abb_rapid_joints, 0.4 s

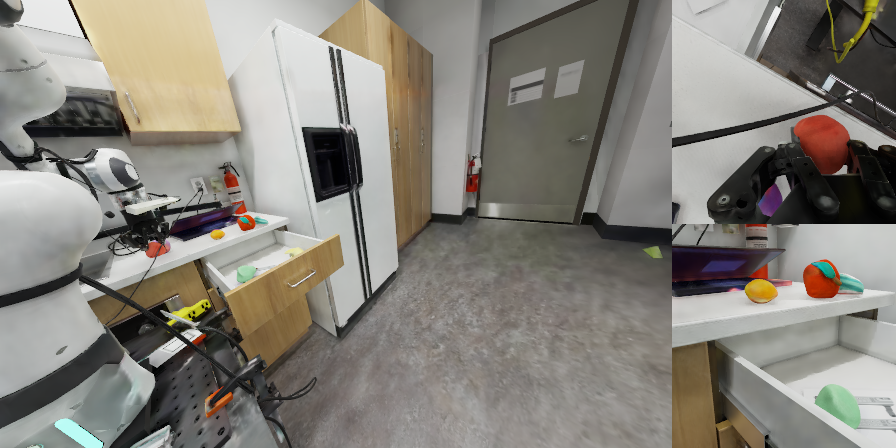R joints 67 4 10 -136 -2 138 -45, 112 483 244, 1 -3 -100, -84 -55 1, 39. Camera 193 -447 452, 62 72 -31, 72 -68 -15
MoveAbsJ [66.7,4.3,10.3,-135.5,-2.0,138.1,-44.8], vmax, fine, tool0;
g_MoveTo 39.1;

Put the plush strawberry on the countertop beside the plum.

MoveAbsJ [66.7,8.2,10.4,-134.9,-2.1,142.8,-45.4], vmax, fine, tool0;
g_MoveTo 0.0;
